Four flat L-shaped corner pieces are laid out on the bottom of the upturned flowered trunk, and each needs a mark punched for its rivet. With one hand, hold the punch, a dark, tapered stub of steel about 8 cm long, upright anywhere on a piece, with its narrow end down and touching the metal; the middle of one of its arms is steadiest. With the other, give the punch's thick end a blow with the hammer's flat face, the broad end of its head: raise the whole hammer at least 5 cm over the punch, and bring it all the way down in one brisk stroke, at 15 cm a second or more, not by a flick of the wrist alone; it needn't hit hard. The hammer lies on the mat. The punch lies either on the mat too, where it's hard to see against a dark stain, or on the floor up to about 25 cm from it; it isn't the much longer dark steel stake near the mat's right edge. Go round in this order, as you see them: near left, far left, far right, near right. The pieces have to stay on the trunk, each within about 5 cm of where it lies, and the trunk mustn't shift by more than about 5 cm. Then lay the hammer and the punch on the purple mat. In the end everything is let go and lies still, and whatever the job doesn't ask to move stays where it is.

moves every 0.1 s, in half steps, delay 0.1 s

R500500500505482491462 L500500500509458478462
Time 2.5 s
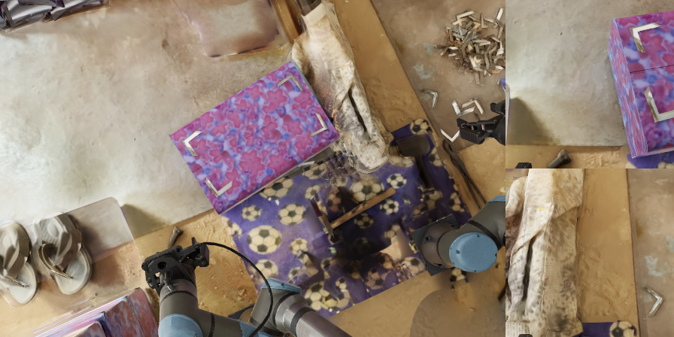C587 R632755296480586546591499542087 L448757214481587545592500538087

R500500500507464481462 L500500500518416457462
R500500500511452474464 L500500500524384440464
R500500500511452474481 L500498500523386442479
R500500500513452475500 L500498500526386441494
R500500500511452474500 L498498499525386443500
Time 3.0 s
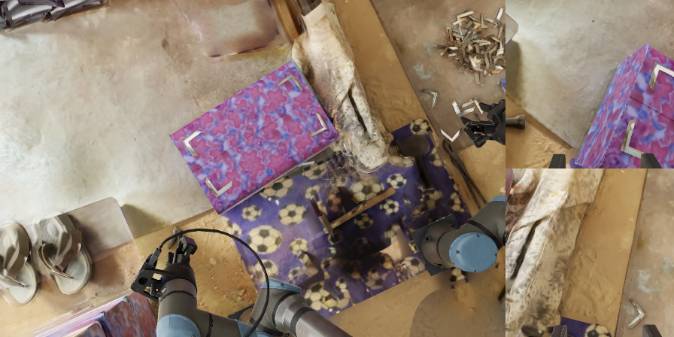C587 R632756296479586546571481568050 L449757214481588545533463587050

R500500500511452474500 L498500499526384441500
R500500500512452472500 L500500500524386440500
R500498500508468484500 L500500500515426463500
R500500500504486493500 L500500500506470485500
hold
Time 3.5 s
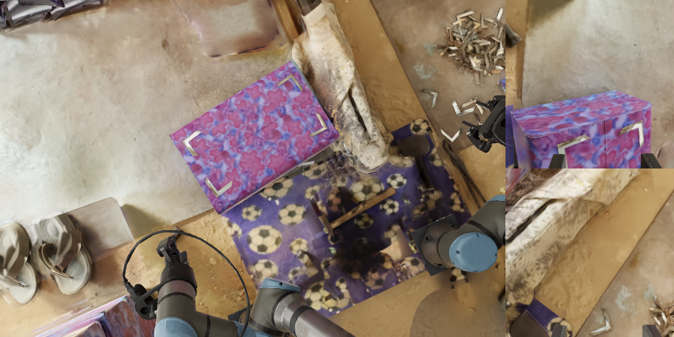C587 R632755296479586546545467583050 L448757214481588544458452577050

hold
hold
hold
R484514501498496499500
R436554501492484494500
R370612491486466488500
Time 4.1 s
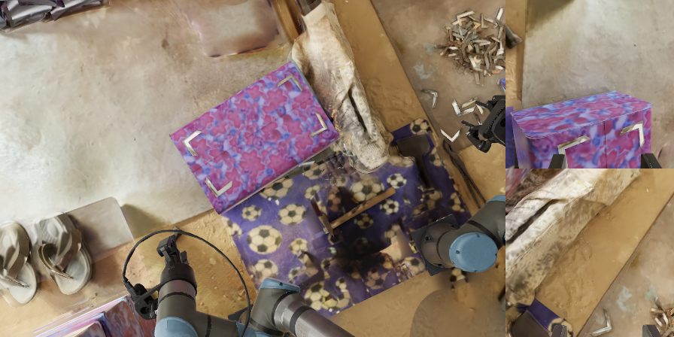C587 R629758296479587544542467584050 L448757214481588545458452577050

R313670466478448482500
R287714428474436475500
R360648439482456482500
R372662409483452480500
R377684373482444477500
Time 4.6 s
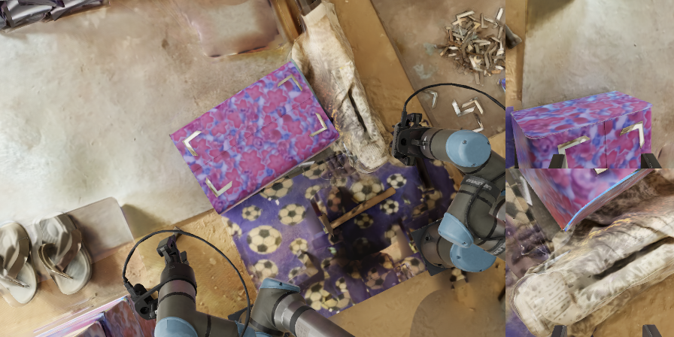C587 R593793285479595523505477597050 L448757214481588545458452577050

R393666384483450480500
R429654376486454479500
R454656363487452477500
R460694324484438469500
R490644362488452476500
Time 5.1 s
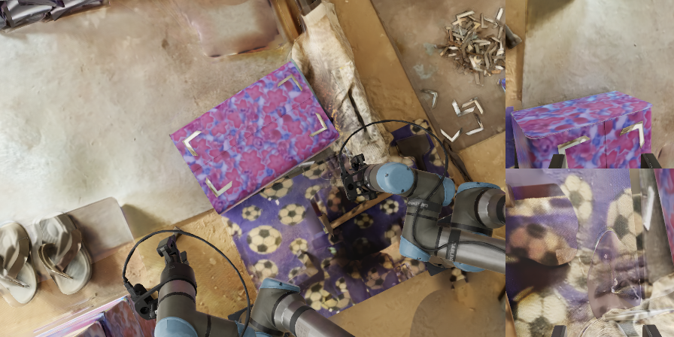C587 R574832256491599505463492593050 L448757214481588545458452577050

R505588412492470485500
R504538462497488494500
R502508492
hold
hold
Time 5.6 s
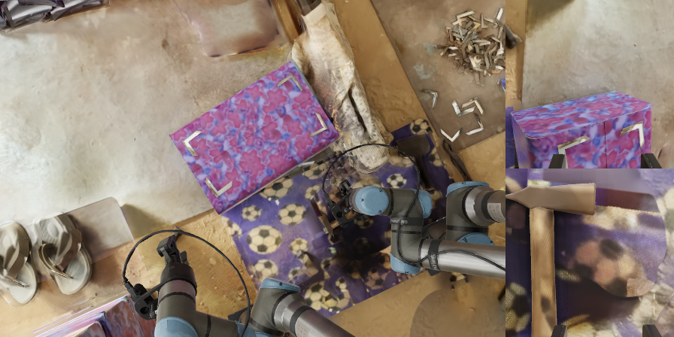C587 R574847241500600500447500585050 L448757214481588545458452577050

hold
R507526483
R522578448496502498500
R544618419494502495500
R548606426494502495500
R529554461
R508514488
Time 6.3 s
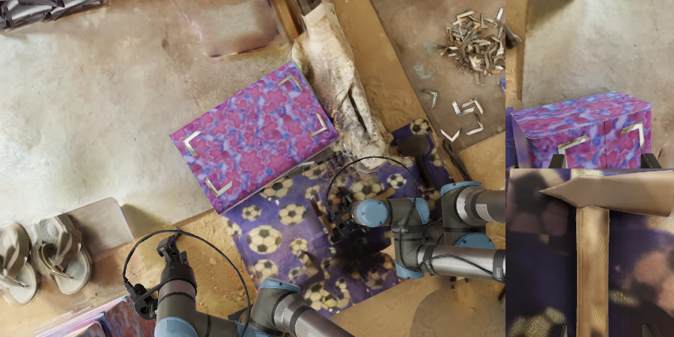C587 R581865229502600497448504585050 L448757214481588545458452577050

hold
hold
hold
R500508500501500503485
R501518498500502504485
R501528498500502504486
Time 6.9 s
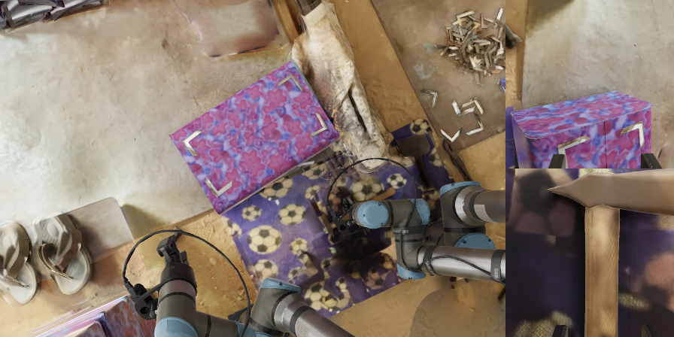C587 R581866229501600497448503585035 L448757214481588545458452577050

R501528498498502504500
R503518499
R503512499
R502510501
R502510501
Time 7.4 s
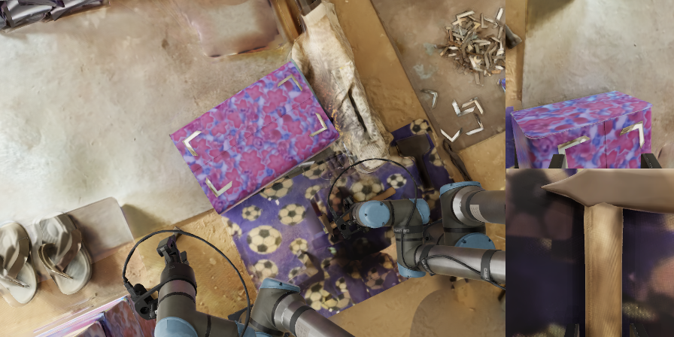C587 R581870229499600496449503586035 L448757214481588545458452577050

R503510499
R503504499500500500465
R503504499500500500465
R500500500500500500467
R500500500500500500476
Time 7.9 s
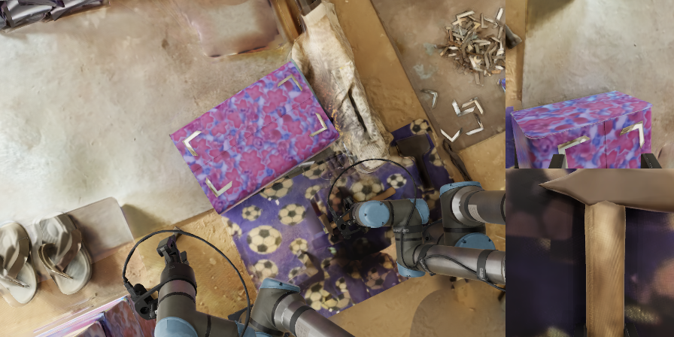C587 R581871229499600496449503586024 L448757214481588545458452577050

R500500500500500500476
R500500500500500500476
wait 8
R500488500
R500478500
R500468500
R500468500
R498466499
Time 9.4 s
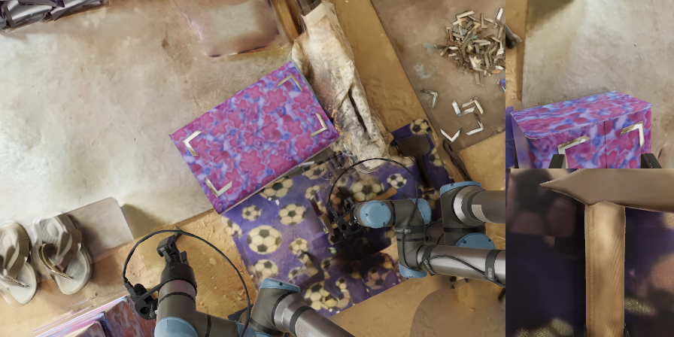C587 R582867229499600496449503586024 L448757214481588545458452577050

R497466501
R497478501
R500490500
hold
hold
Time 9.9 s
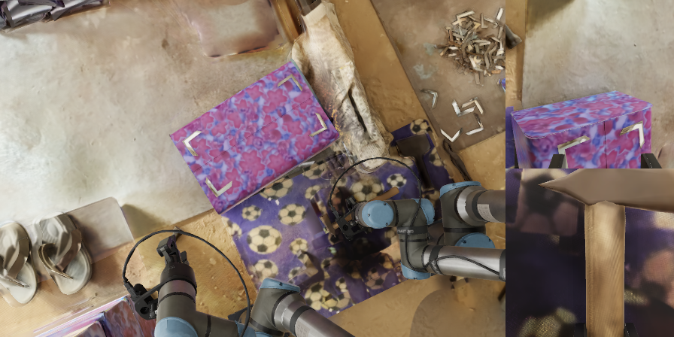C587 R581862229499600496449503586024 L448757214481588545458452577050

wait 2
L495508502499498497500
L478530504493492492500
L455562508485484485500
L437600513474476480500
L427632519466470478500
L424662526458466481500
L428684530454464485500
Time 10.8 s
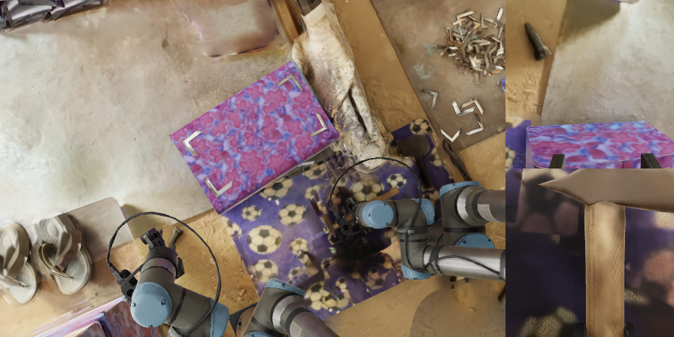C587 R582862229499600496449503586024 L434779218488597523438474574050

L437702530449462489500
L451710529447462497500
L467712528447466506500
L484704523450470514500
L495688518456474520500
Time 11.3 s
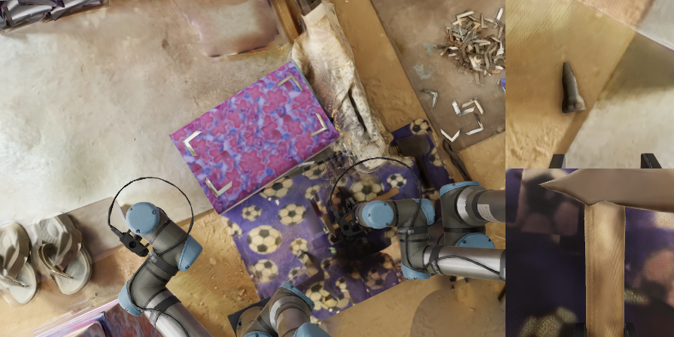C587 R582862229499600496449503586024 L424825224487597480419501558050

L503664511462480521500
L511636506468486522500
L512602502477490518500
L510564498486494513500
L505528498495498506500
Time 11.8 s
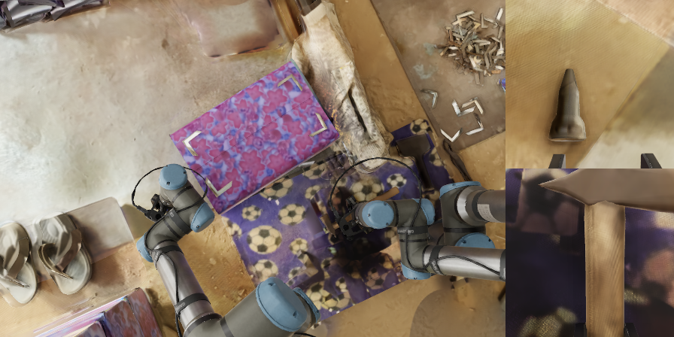C587 R582862229499600496449503586024 L425854226477587457412500548050

L503508499
hold
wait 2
L500520482
L497556440
L501584399502502501500
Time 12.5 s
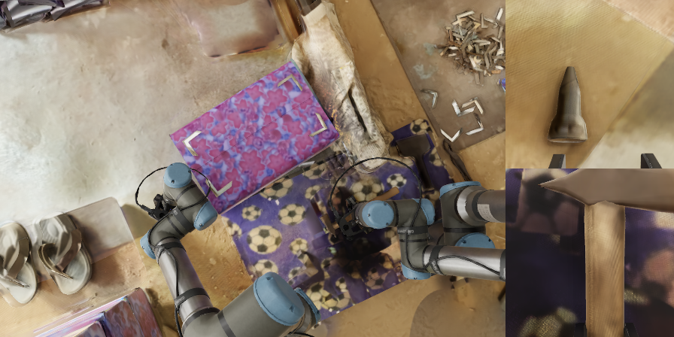C587 R582862229499600496449503586024 L425857224476587456412500548050

L503574403
L505538446
L501510485
hold
hold
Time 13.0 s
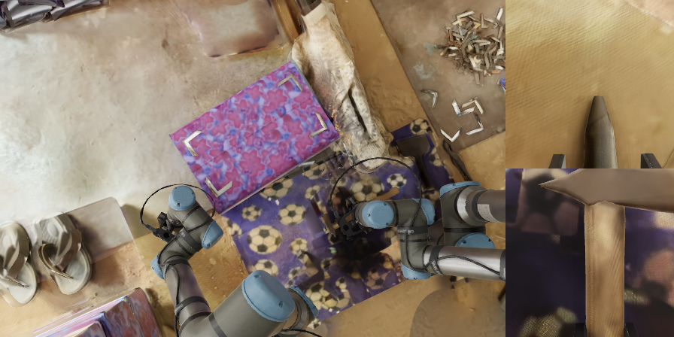C587 R582862229499600496449503586024 L425867210475587457413499549050

hold
L497512494500500500491
L494522490498498499491
L494520490498498499491
L494518490
L494518490498500499500
L494520490
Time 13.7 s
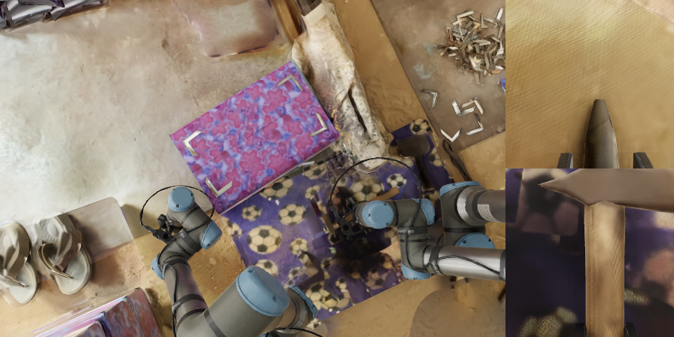C587 R582862229499600496449503586024 L424871208476587456412499548041

L497514494
L496510495
L497510496
L497508496
L499504497498500499460
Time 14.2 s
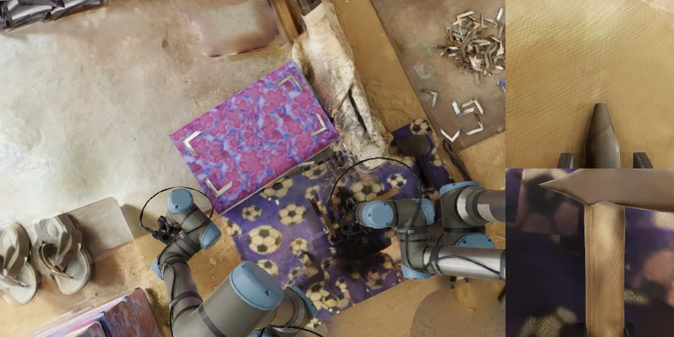C587 R582862229499600496449503586024 L424874207476586456412500548041

L499500497498500499460
L499500497498500499460
L500500500500500500470
L499500502500500500470
L499500502500500500470
L500488500
L500476500
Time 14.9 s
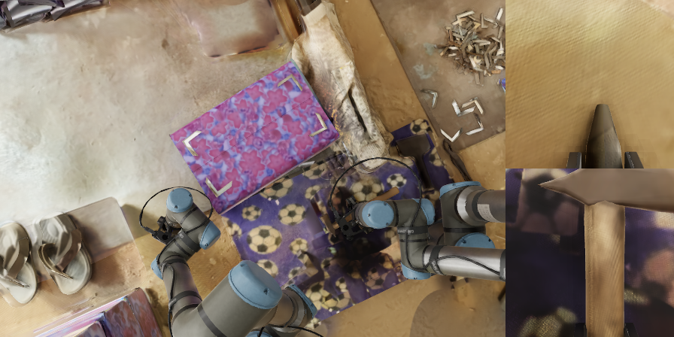C587 R582862229499600496449503586024 L424874207476586455412501548030

L500466500
L499466502
L500466500
L499466502
L499476502
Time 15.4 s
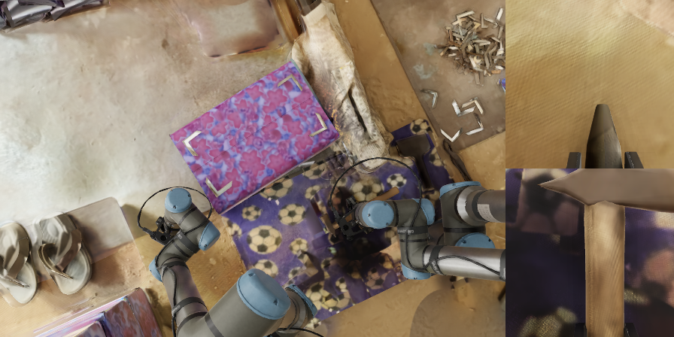C587 R582862229499600496449503586024 L424867207477586455412501548030

L499488502
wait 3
L501498503501502498490
L503498506500506491490
L508496515498510481490
L511490522500516470490
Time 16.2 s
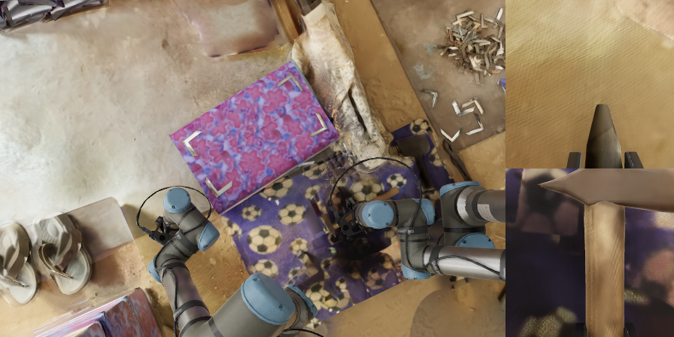C587 R582862229499600496449503586024 L424865208479587455414506551030

L518484530500520462490
L524476533502526454490
L530466538504528448490
L535454541508530441490
L541440544512530438490
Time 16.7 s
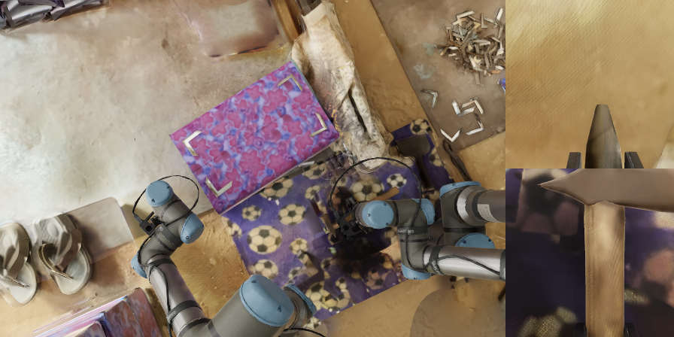C587 R582862229499600496449503586024 L430859215504591459433533567030

L547424545517532437490
L551412545521530437490
L551398545525528439490
L551390545529524440490
L550382542533522445490
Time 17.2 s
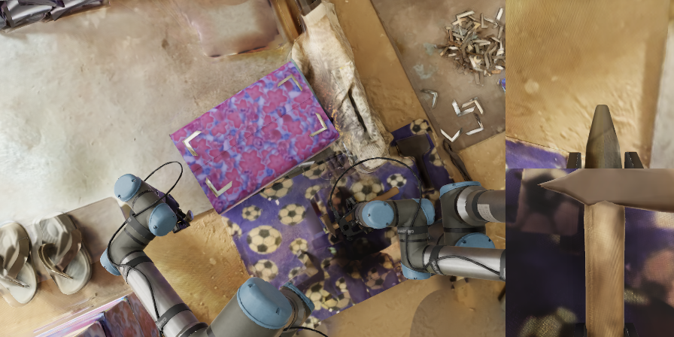C587 R582862229499600496449503586024 L442839226540586469471544585030

L549380541533518449490
L543382538532516456490
L538390535532512460490
L532400530530508468490
L526416525525504474490
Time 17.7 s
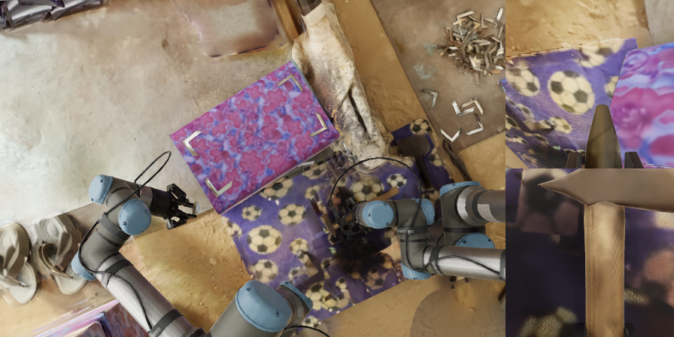C587 R582862229499600496449503586024 L452813234566573483495527596030

L519436519518504482490
L511460513511502488490
L504482505505500494490
L500496500
hold
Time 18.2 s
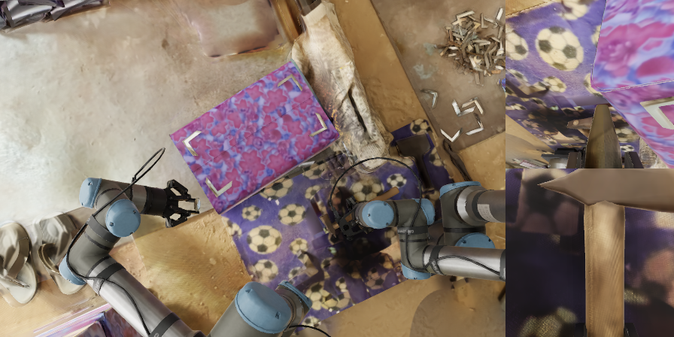C587 R582862229499600496449503586024 L454804236572568488498519598030

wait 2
L524508519507502495490
L576522557521502482490
L625532589534504470490
L619530580531502471490
L564516542517502484490
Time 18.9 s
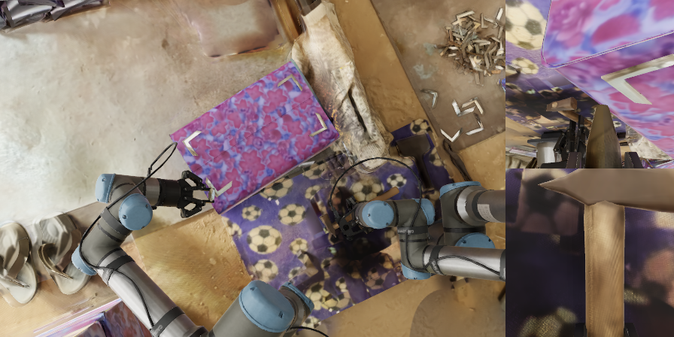C587 R582862229499600496449503586024 L471809249581559498501503600030

L517506511505500496490
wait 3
R501498503503500499490
R504496509507498495490
R508492520512496490490
R511486531519492485490
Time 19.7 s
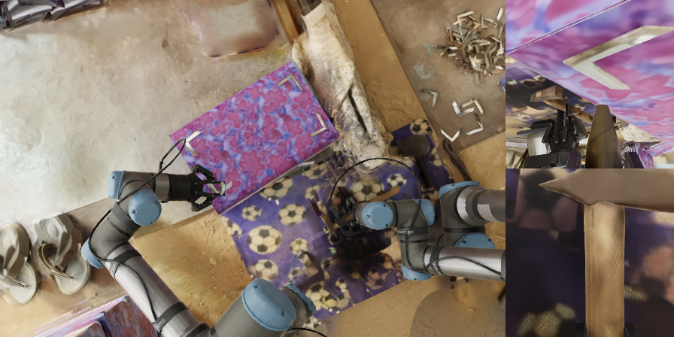C587 R582862230502600500448501585024 L473809250582557499501500600030

R516478540525490482490
R521468547532488478490
R522456554535486475490
R523442559538482475490
R521428565541478474490
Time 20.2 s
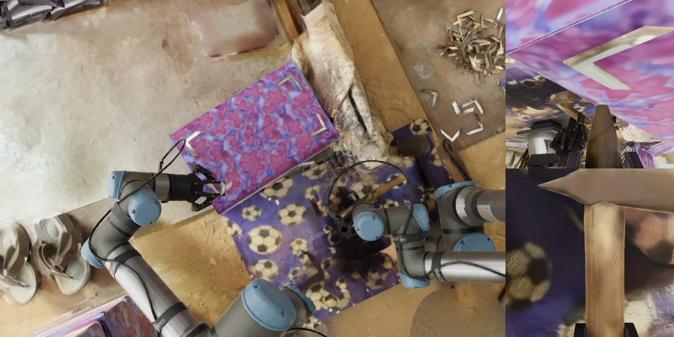C587 R587854241518595525439491579024 L473809250582557499501501600030

R518414566542476472490
R512402565543474473490
R506394562542472475490
R502390557539470477490
R496392552536472478490
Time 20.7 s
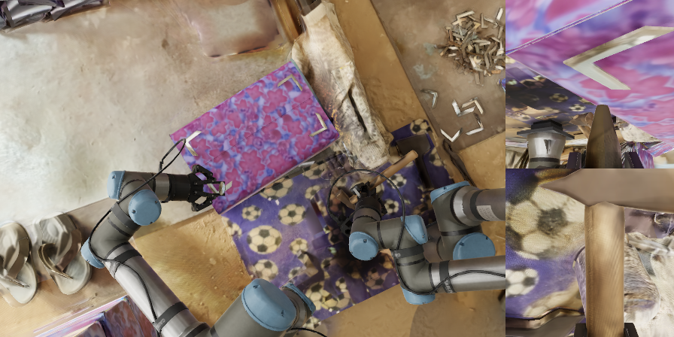C587 R590832255527576559421482559024 L473809250582557499501501600030

R490396545532472481490
R488406537529476483490
R490420528523478487490
R490440520516484490490
R494462512510490494490
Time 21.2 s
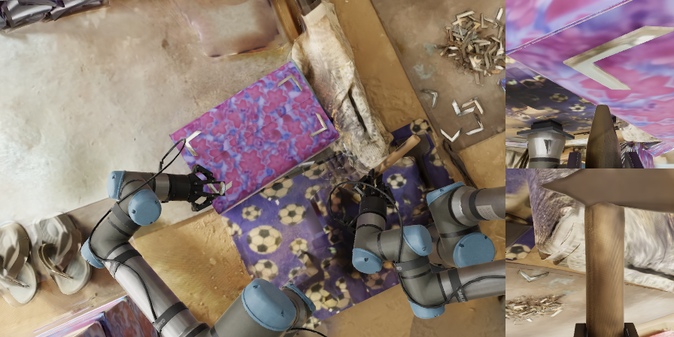C587 R588812263523559578410483540024 L473809250582557499501501600030

R495482506505496498490
R499494502
hold
hold
hold
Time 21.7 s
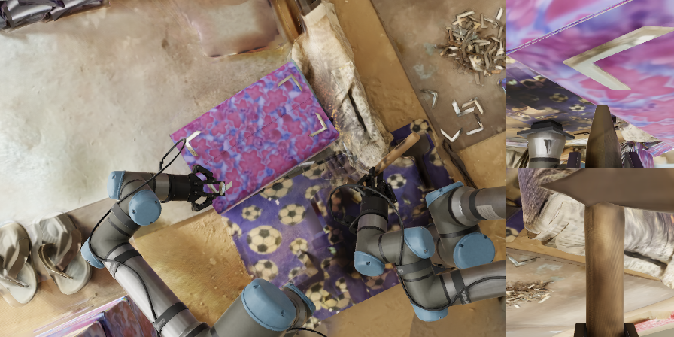C587 R587810264522557579409482538024 L473809250582557499501501600030

hold
R499498502501498498490
R494492508504496497490
R485482517507492495490
R475470526511488492490
R465460533515482488490
R456450538519478485490
R447442542523476482490
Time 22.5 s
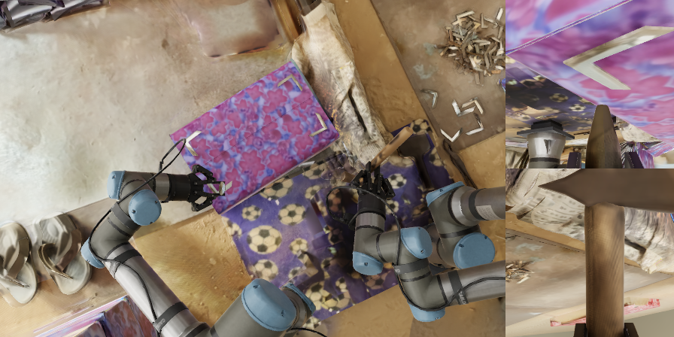C587 R582803270517547586404486526024 L473809250582557499501501600030

R439432545525472482490
R429426546529468479490
R417420543532466474490
R408416538534464470490
R398412533534462468490
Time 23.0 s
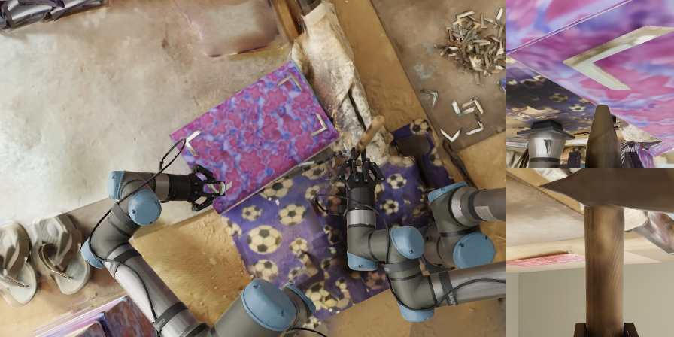C587 R565787279500525597400502500024 L473809250582557499501501600030

R392412525535460467490
R383414516539460464490
R377418506541460460490
R369424495541458460490
R365432486542458459490
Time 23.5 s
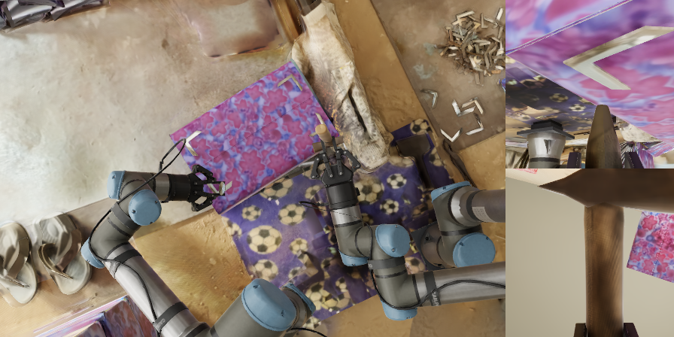C587 R538768282472499596410534474024 L473809250582557499501501600030

R364442475542456459490
R365452466544456459490
R367462456541456460490
R371474449541458460490
R379484442541458460490
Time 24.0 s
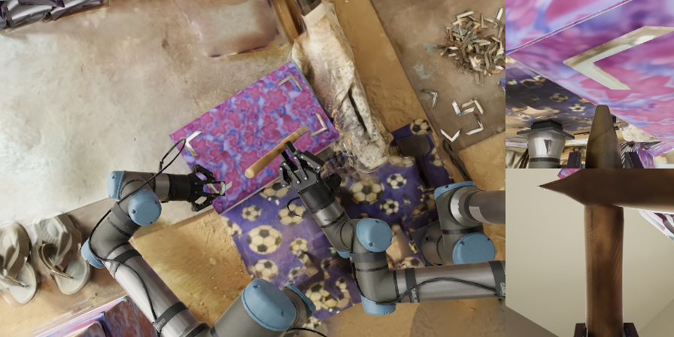C587 R508757274438485577439570464024 L473809250582557499501501600030

R387496435541458465490
R396504431538456466490
R406512429536458469490
R417518430534460470490
R429524432532462474490
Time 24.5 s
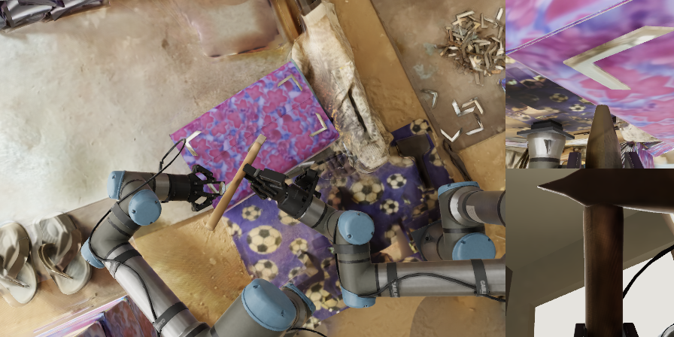C587 R485759258412486546472592474024 L473809250582557499501501600030

R440526433528464476490
R450528436526466480490
R459528440523468482490
R469526448519470485490
R477524454517474489490
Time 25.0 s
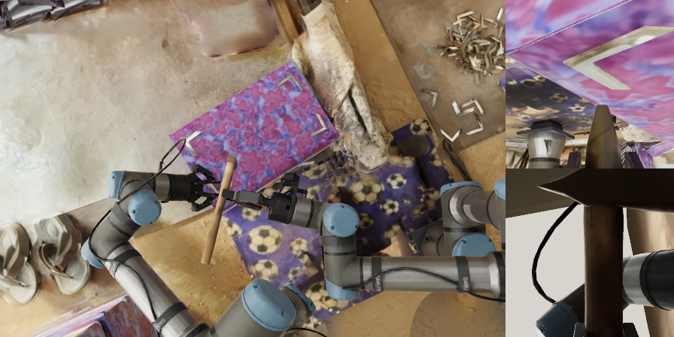C587 R474765243402495519493599488024 L473809250582557499501501600030

R482520461514478489490
R486516470511482492490
R490510479507488495490
R495506488505494498490
R497502496
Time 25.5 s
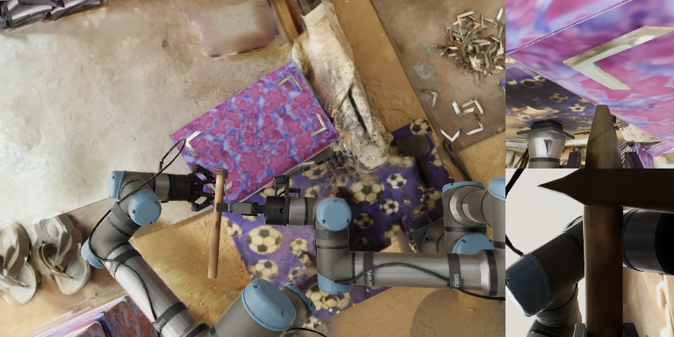C587 R471769237400500506500600496024 L473809250582557499501501600030

hold
hold
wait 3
L500514500
L499538497
L499548497
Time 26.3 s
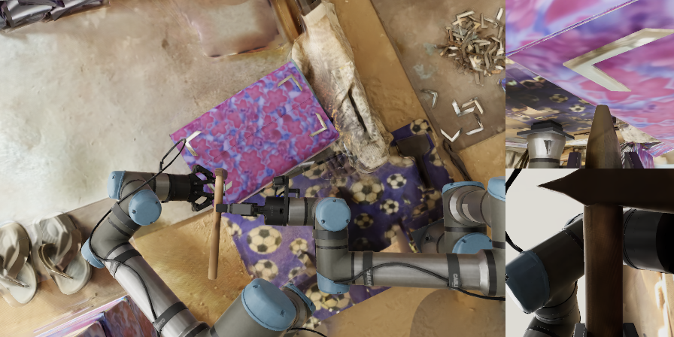C587 R471769236400500505500600497024 L473812250582557499501501600030

L499530497
L498508499
L498504499
L498504499
L498504499
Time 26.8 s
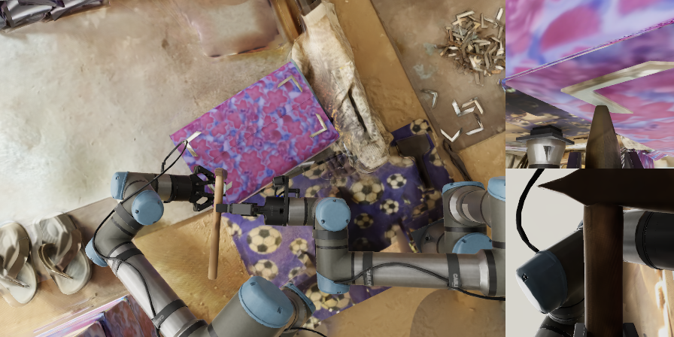C587 R471769236400500505500600497024 L474815250582557499501501600030

L498504499
L498502499
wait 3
L498502499
L498502499
L498502499
L498502499
R494536486 L498502499
R493612453 L498502499
R498680425 L498502499
R510668429 L498502499
R510590463 L498502499
R506530489499498497475
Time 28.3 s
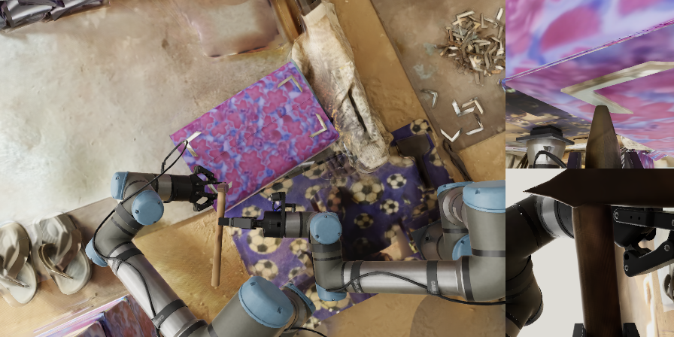C587 R471795225400498505498600497028 L474815250582557499501501600030

R502512501499500497472
R502512501499500497472
R504512502499500497472
R504512500
R504512500
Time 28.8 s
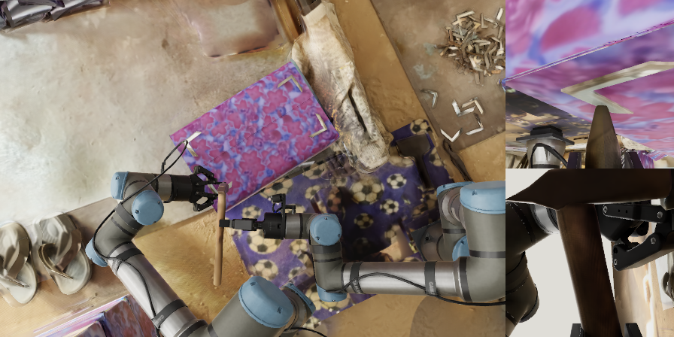C587 R471795225400499505499600496028 L474815250582557499501501600030

R504510502
R504510502
R504510502
R504510500
R504510502
R504510502
R504510502
R504498502
R504488502
R502488501
R501480498 L498500499
